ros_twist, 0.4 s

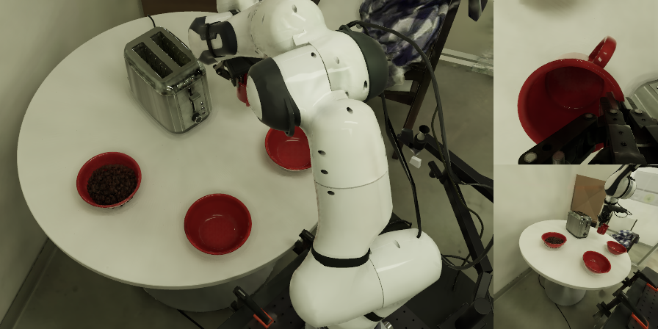R 612 -272 145, 0 1 -100, 30 96 1, 5. Camera -110 361 1295, 39 -35 -85, -68 -73 -1

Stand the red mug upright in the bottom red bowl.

twist: {linear: {x: 0.001, y: -0.002, z: 0.000}, angular: {x: 0.00, y: 0.00, z: 0.00}}
gripper: {position: 0.000}
